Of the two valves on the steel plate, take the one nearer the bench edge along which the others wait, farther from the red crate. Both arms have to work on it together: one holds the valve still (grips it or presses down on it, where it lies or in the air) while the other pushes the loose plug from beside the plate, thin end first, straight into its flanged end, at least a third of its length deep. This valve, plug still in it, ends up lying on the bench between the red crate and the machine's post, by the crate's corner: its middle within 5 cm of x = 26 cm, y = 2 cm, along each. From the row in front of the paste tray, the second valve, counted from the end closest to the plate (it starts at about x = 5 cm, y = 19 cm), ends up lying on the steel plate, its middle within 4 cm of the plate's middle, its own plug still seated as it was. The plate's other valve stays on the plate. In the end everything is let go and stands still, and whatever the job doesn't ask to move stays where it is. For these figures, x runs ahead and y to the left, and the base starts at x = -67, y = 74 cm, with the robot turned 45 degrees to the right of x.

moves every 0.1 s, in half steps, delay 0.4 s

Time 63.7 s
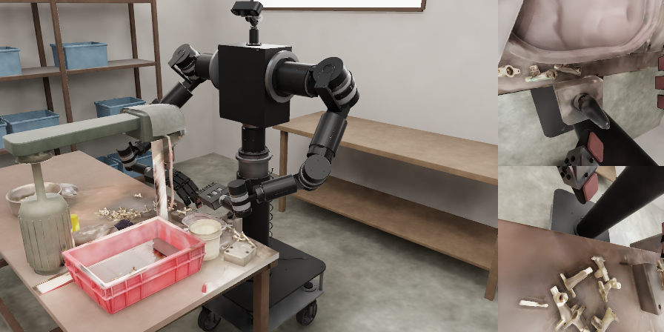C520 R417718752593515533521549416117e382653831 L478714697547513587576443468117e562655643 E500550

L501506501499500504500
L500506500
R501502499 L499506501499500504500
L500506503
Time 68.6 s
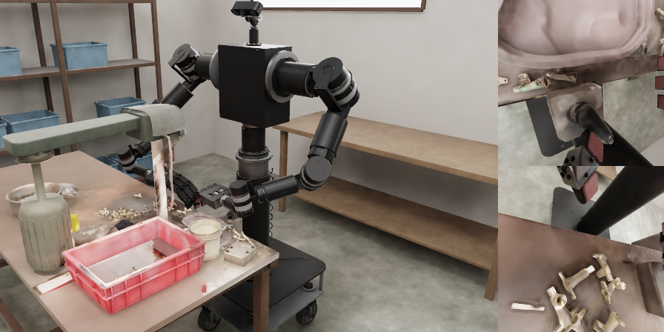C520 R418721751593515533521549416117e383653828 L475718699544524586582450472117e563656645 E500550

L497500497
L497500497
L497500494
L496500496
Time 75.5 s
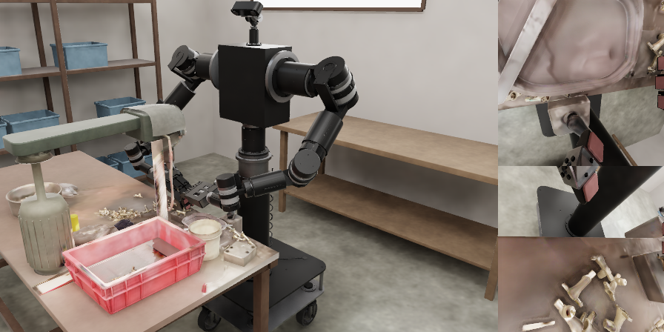C520 R420720749598512515506551414117e387656842 L465710692543513589574438474117e551650641 E500550

R500482500 L500480500
R501476499 L499474499
R500486500 L500486500
R500488500 L500490500
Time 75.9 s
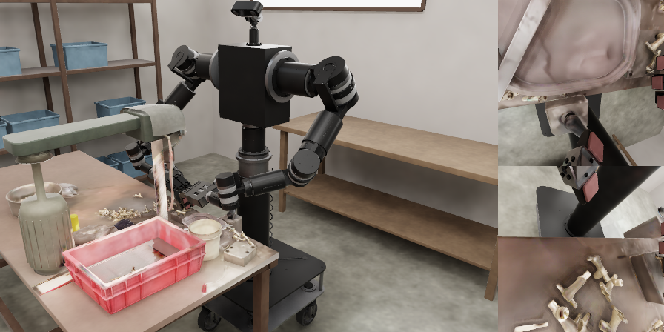C520 R421719748598512515507551414117e388656841 L464709693543513589573437474116e551650641 E500550

R500482497 L499482499
R499488490 L496484490
R499494484497502500500 L495488483497502500500
R500496480 L493490479
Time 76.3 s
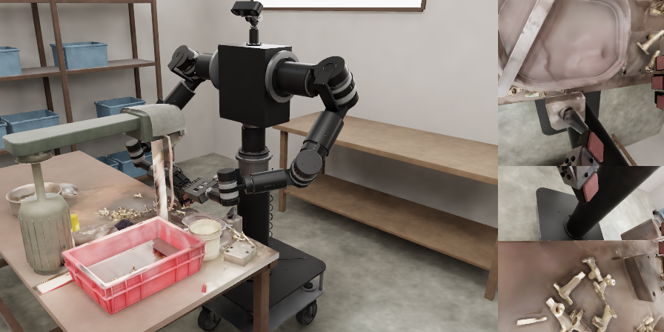C520 R421715748598512515507551414117e387655844 L464705693543513589573437474116e553650639 E500550

R500500477497502500500 L493492476496502499500
R499502476494504500500 L492492474
R500500483 L495494483497502500500
R500500483 L495498483
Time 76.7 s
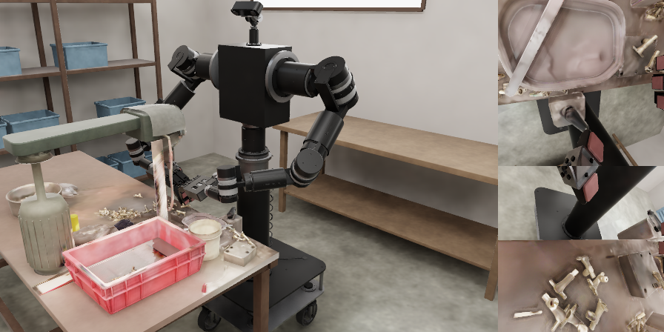C520 R420713746598512514506551414117e387655844 L463702690544514589573437474116e552649637 E500550

R499502479497502500500 L492498477496502501500
R499502476496504501500 L490496476
R500502483 L493498482499502501500
R499506484496502501500 L493504484497504503500
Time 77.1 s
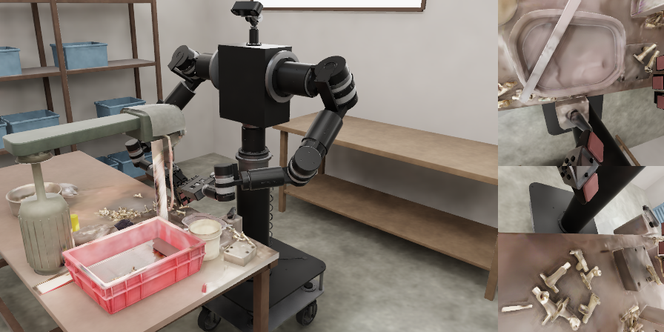C520 R420713741599513512504549413117e387656841 L462701685545516588572436474117e550647635 E500550

R497510480494502503500 L490508479496504504500
R496510479496502504500 L489508477497502503500
R497510480497504503500 L490506482497502503500
R499512482497504503500 L490510482496504504500
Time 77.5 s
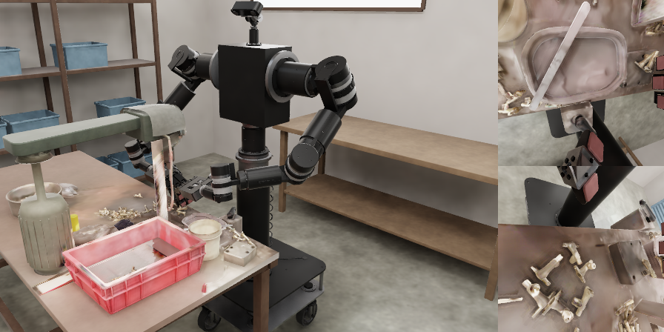C520 R420714737599514509502547412117e388656838 L461700681546519587573436475117e546644633 E500550

R496516482496502504500 L492514480496504504500
R496516482496502504500 L490514482496502504500
R499514482496502504500 L490512482496502504500
R499512484496502504500 L492510486
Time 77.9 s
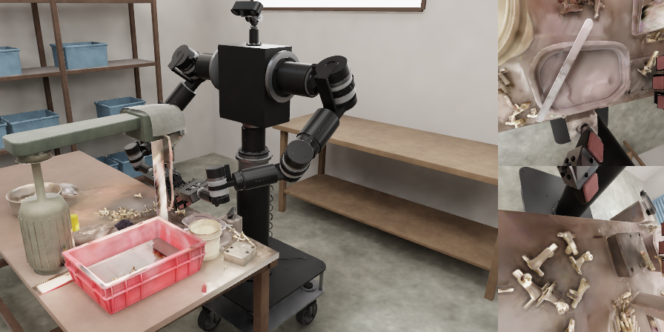C520 R419717733598517507498544410117e389657834 L459702676548523585574438475117e542641633 E500550

R499512487 L493510490497502503500
R497512489499502501500 L494512489
R497512489 L496512490499500501500
R499510490497502503500 L494508491499502501500
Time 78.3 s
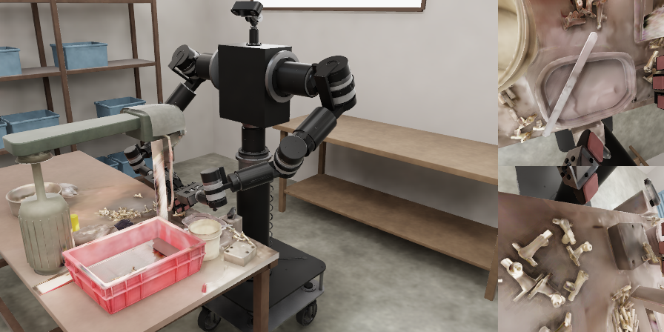C520 R418720729598521504495541409117e390657831 L457705672549527583575439475117e536638634 E500550

R499508490 L494508491e459476524
R500506494 L496506496499500501500
R500506494 L497506497
R500506494 L499508499e474494517
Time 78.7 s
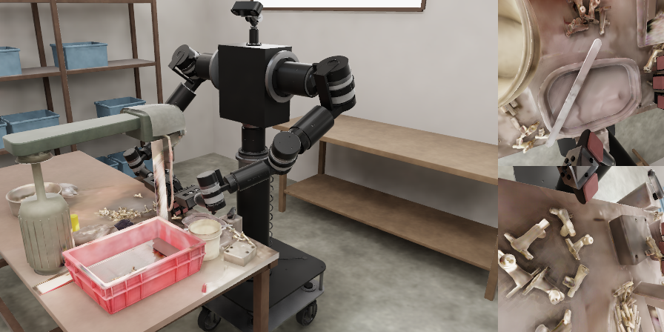C520 R417723727597522502493539408117e391657828 L456708669550529582576440475117e531635636 E500550

R499506496 L497508497e480498514
R500506497e497522511 L497508497
R500510497 L497512497
R500506497 L499508499e496502501
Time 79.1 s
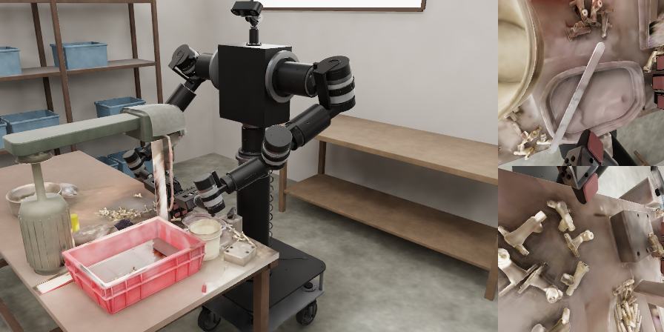C520 R417724726597523502492539408117e391658826 L455710668549531581577441476117e526632639 E500550

R500504497 L499506499
R500504497 L499506499501500501500
R500504497501500501500e499512507 L500508500e503512494
R501504499e500512508 L500508500
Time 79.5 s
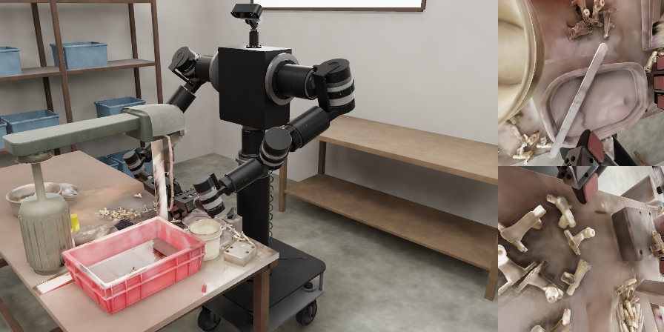C520 R416726725597523502492539408117e391660826 L455711667549530581577441476117e524632640 E500550

R501506499 L499506499
R500504497 L499504499
R501504499e499510504 L499506499
R501504499e500510506 L499506499
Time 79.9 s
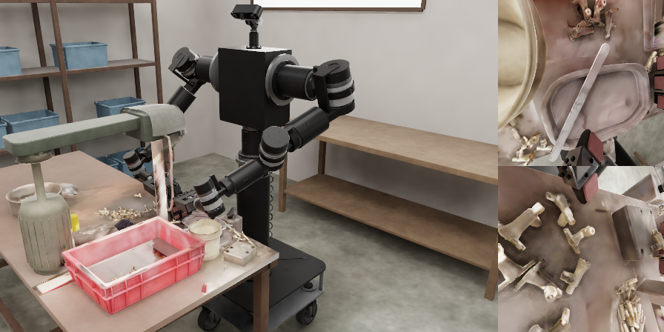C520 R416726725597524502492539408117e391661826 L455712667549530582577441476117e524633639 E500550

R500504500501500499500 L499506499504500499500
R501498499506500497500 L499504499507500496500
R500500500506500497500 L497506497506500497500
R500500500503500497500 L497504497504500496500
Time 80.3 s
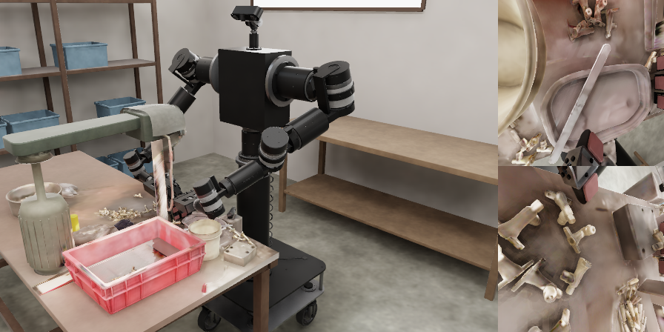C520 R416727724597524502492539408117e390662827 L455713667549530582577441475117e523634639 E500550

R501498499504500496500 L500502497506502494500
L499506499e499518493
L499504499
hold
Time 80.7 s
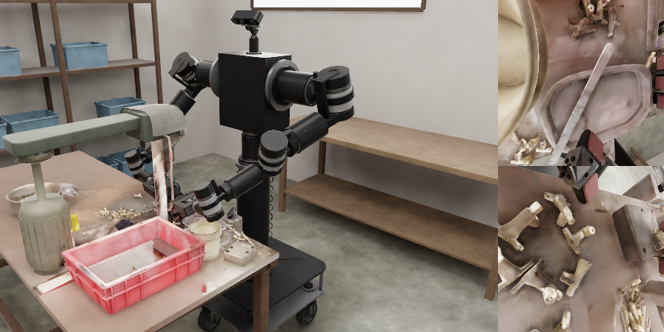C520 R417726724598521503493543410117e389666830 L455713666550526583576440473116e523638638 E500550

hold
hold
R497500503 L501502499
R496500504 L503502497
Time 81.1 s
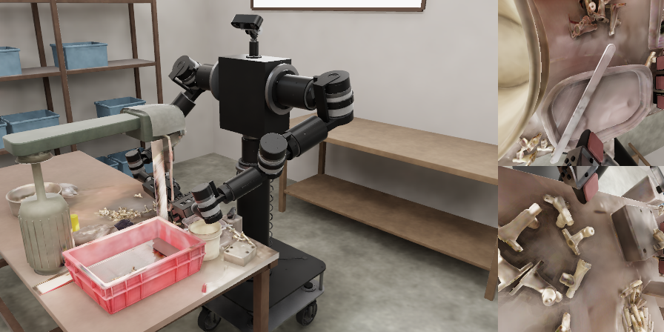C520 R417726724598519503494544411117e388670831 L455714666551523583575440472116e522640637 E500550

R494500506 L506502492
R493498507 L509502489
R494498508 L507500490
R496498507 L506500492
R499488504499500504500 L506498494
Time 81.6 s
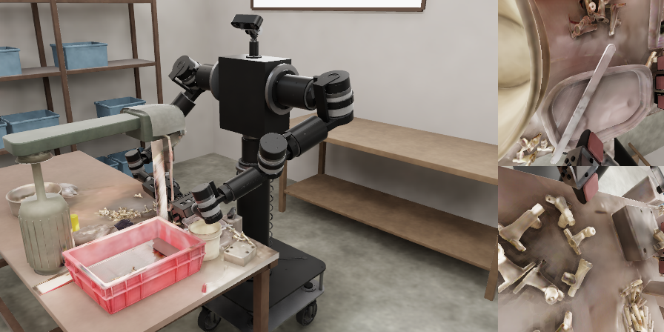C520 R416726725598520503494544411117e388669832 L455713666551523583575440471117e523640637 E500550

R503480503496500507500 L504494499
R504480504494500508500 L506490500
R506474506496500507500 L507484502
R508484514 L508484506500494497500e580552473
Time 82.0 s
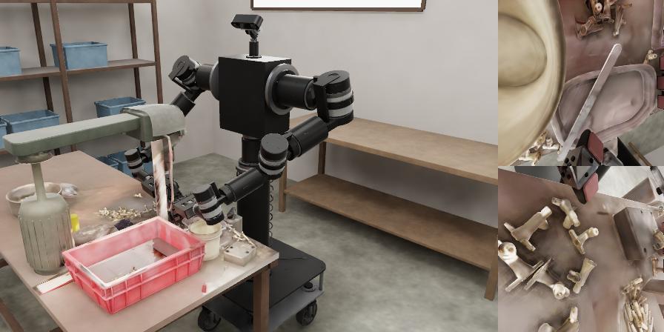C520 R415725726598520503494544411117e387669833 L456713664551523583574440471117e523640636 E500550

R514494520 L514484506503490494500e575552485
R511498514 L510488504503492497500
R510498516 L511492506503492497500
R514498520 L513486510504488493500
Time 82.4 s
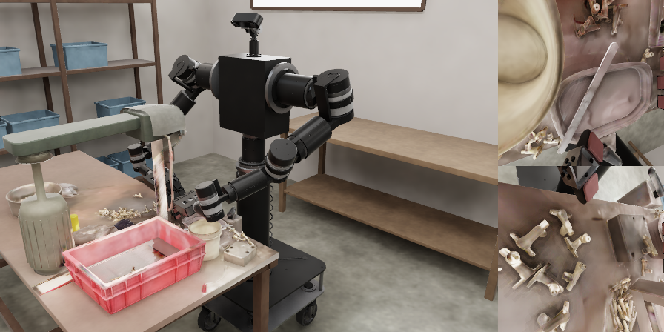C520 R416720728597525502491540409117e388668839 L457711665551522583574439471117e530643632 E500550

R517498523 L515486513504486490500
R517498523 L515488513506486492500
R510498513 L510494507503492497500
R510498513 L510494507503492494500
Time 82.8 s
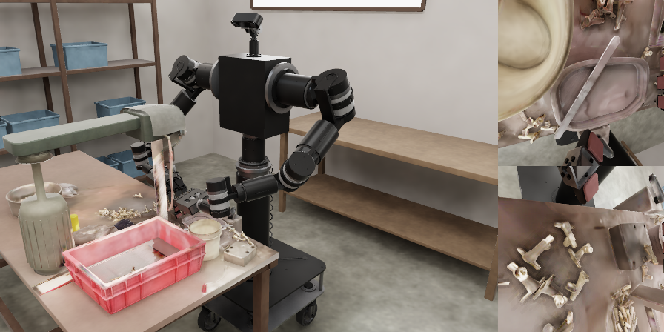C520 R419720731597526502491540409117e389668843 L459708666545518587573437476117e542651630 E500550

R514498520 L511488511506488492500
R510500516 L508492509503490494500
R511500514 L510492510504490493500
R517498520 L511488514506488492500
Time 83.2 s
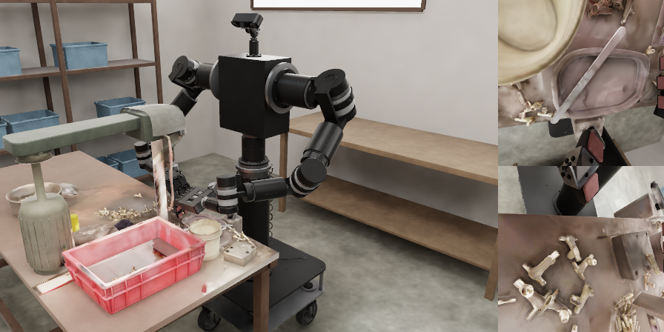C520 R422719735597525502491540409117e390668848 L462705668538513592572433480117e552656629 E500550

R513500516 L508492509503490494500
R510500516 L508494509504490496500
R514496520 L510490513507486493500
R517498523 L511488514506486492500
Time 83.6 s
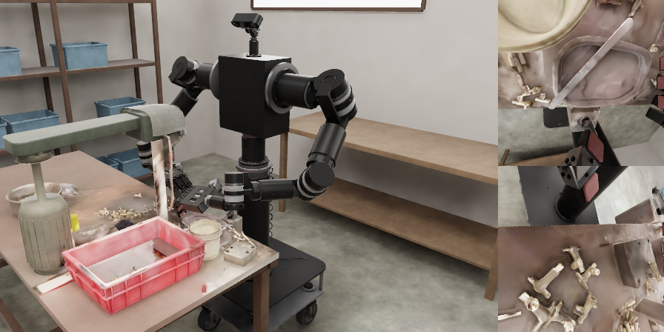C520 R425719739597526502491540409117e392668852 L463702671530507595569430484117e559659629 E500550

R515498521 L510490513506488492500
R508498511 L507496507504494496500
R501496513501496499500 L504498504501496499493
R500494517503494497500 L503496506503494497493
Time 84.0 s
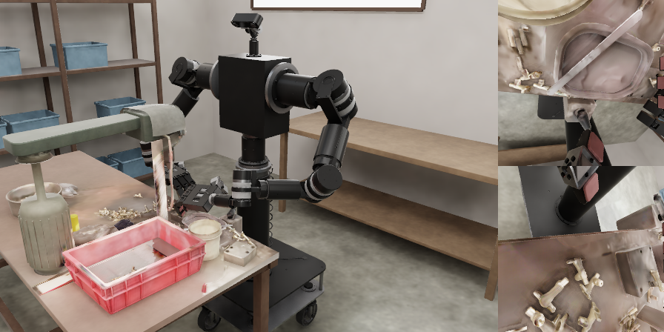C520 R428719743597526502491540409117e393667856 L465700673520501598567427487117e566662630 E500550

R498494516504494499500 L504496507503494497500
R500494514503494500500 L504496504503494497500
R498496510501494499500 L504498504
R497494508503494497500
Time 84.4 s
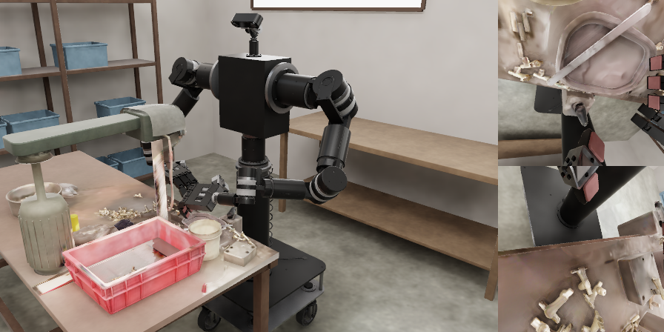C520 R429718746597525504493541409117e393667859 L466699675515498599565425489110e570664631 E500550

R494492508504494499500
R493494507504494499500
R494496506504494499500
R494496506503494500500
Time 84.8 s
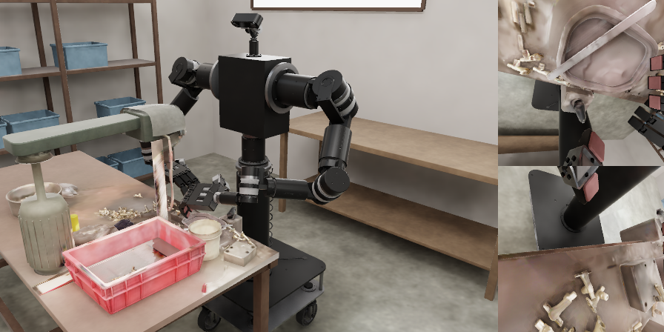C520 R429717749597523509498544410117e391666859 L466698676511496599564424490110e573664632 E500550

R494496506503494500500
R496496504503496497500
R496496504501496499500
R496496504503496500500
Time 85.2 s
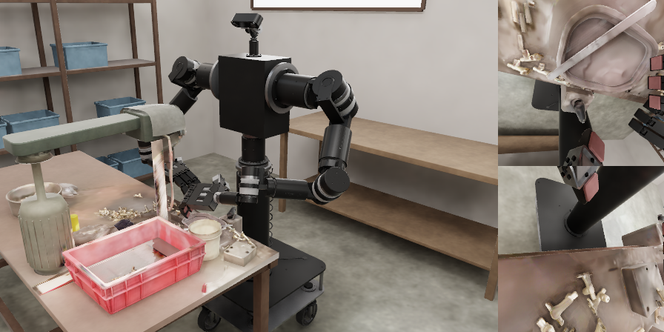C520 R428716751597521515503546411117e388665857 L466698676511496599564424490110e573664632 E500550

R497496503
R497496503500496500500
R497498503 L500500500500500500507
R497498500501498499500 L500500500500500500507
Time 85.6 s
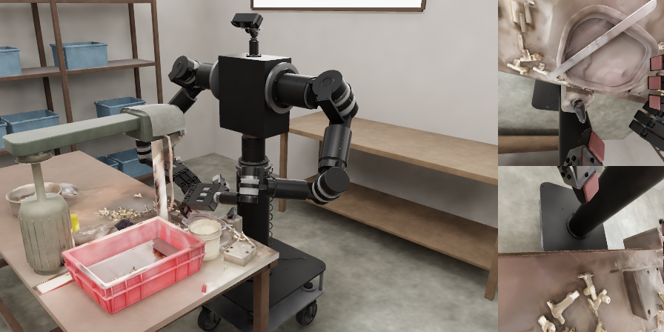C520 R427715752596520519507548413117e386664855 L467698676511496599564424490110e573664632 E500550

R499496501504496499500
R497496503
R496498501500498500500
R497498503501496499500
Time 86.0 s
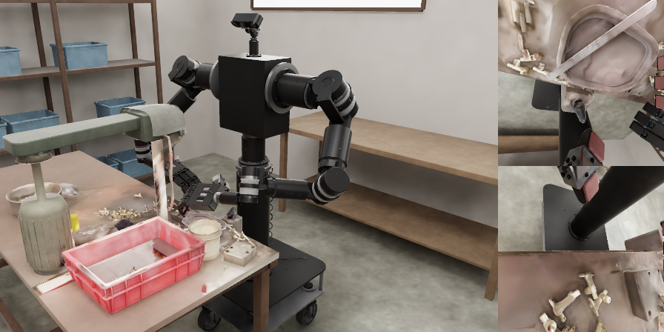C520 R426715753596520521509549413117e385664854 L467698676511496599564424490116e573664632 E500550

R497496503
R497496500503498500500
R497496503503496500500
R499498501
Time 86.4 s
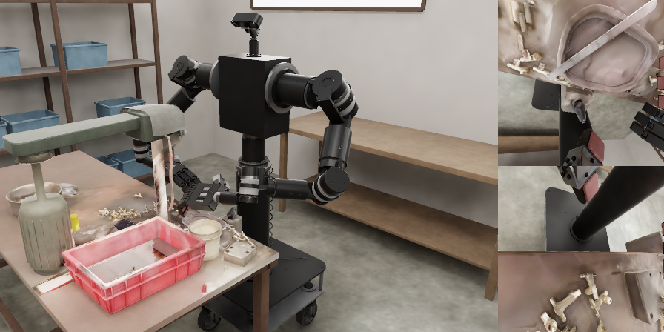C520 R426714754595518524512550414117e383664853 L467698676511496599564424490117e573664632 E500550

R499498499
hold
hold
hold
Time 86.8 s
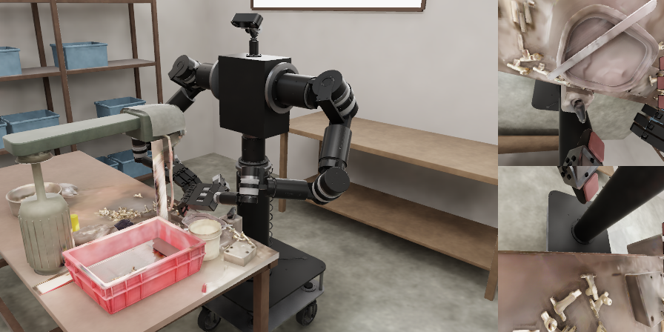C520 R425714754595518526514552416117e382663852 L467698676511496599564424490117e573664632 E500550

L490500507501498499500
L480500514501496496500
L480502517501496496500
L487502510
L487502510501498499500
L481504515501496496500
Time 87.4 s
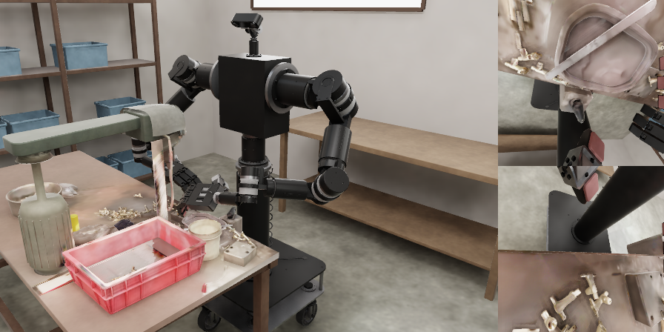C520 R425714754595518526514552416117e382663851 L466698676510496599564424490117e572665632 E500550

L480506517501496496500
L481506515
L484512513
L486518511
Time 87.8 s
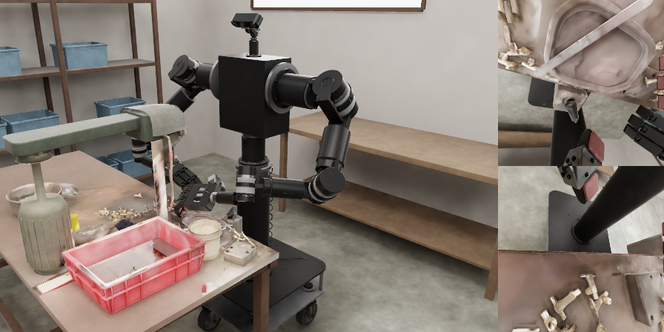C520 R425714754595518526514552416117e382663851 L462699680507494600562422491117e569665634 E500550

L493510507
L496510504
L494516503
L496514501
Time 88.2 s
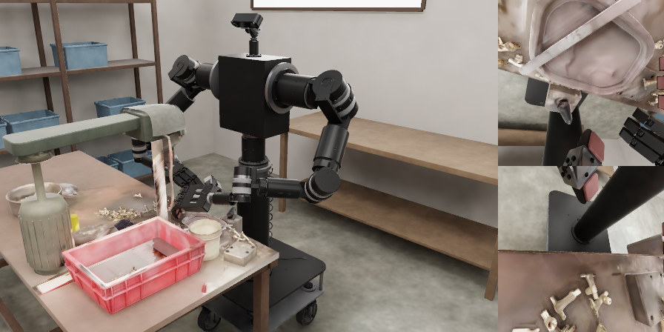C520 R425714754595518526514552416117e382663851 L458702683506494600561421491117e566666637 E500550

L499512501
L500508500
L499506499
L497502497
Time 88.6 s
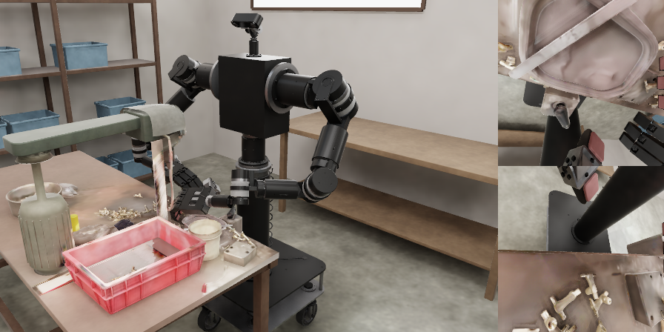C520 R425714754595518526514552416117e382663851 L457705683506494600561421491117e565666638 E500550

L496498496
L497500497499496501500
L499504499
L500508500496496504500
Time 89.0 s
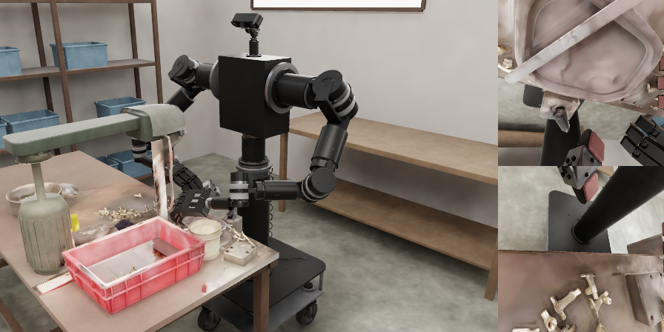C520 R425714754595518526514552416117e382663851 L456707683506494600561421491117e564666639 E500550

L496508501493494507500
L497512503491492508500
L499514504490488510500
L500516506489486511500
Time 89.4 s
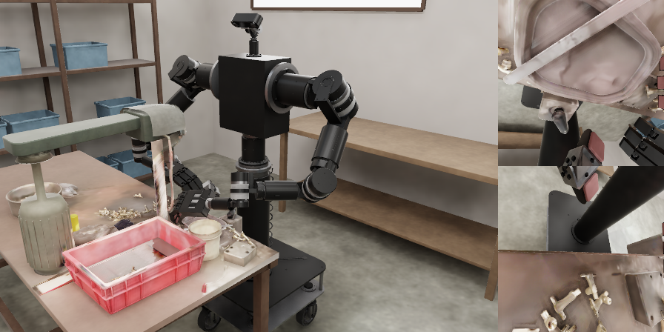C520 R425714754595518526514552416117e382663851 L456708683504495600562422494117e565667639 E500550

L499518504486486511500
L497518503487488510500
L496516501489488508500
L496514499490488507500
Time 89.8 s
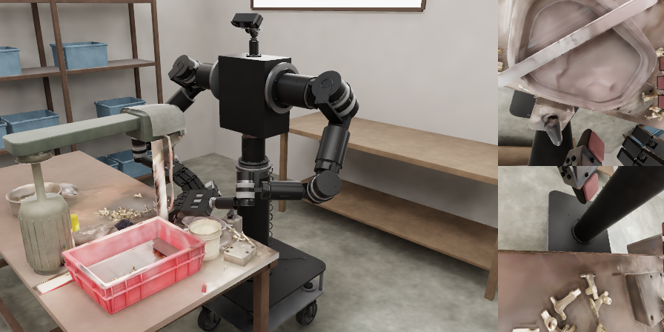C520 R425714754595518526514552416117e382663851 L455710683496502600568427505117e571669643 E500550

L497512497490490507500
L496510496491492506500
L494510497491494506500
L494508497493494504500
